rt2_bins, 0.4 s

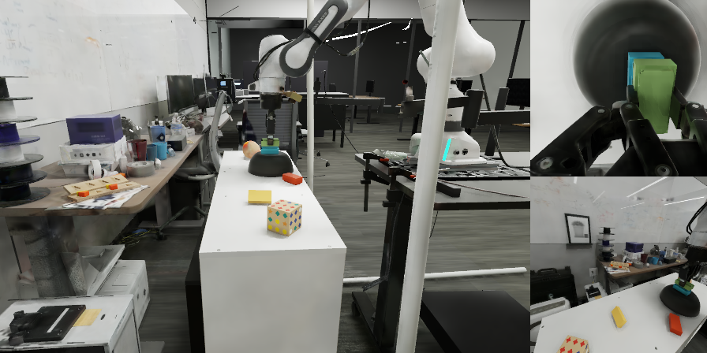R 599 -26 114, 0 0 -100, 0 100 0, 32. Camera 641 1076 321, -2 -95 -30, -100 2 1

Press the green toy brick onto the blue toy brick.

0 132 126 127 128 128 128 254
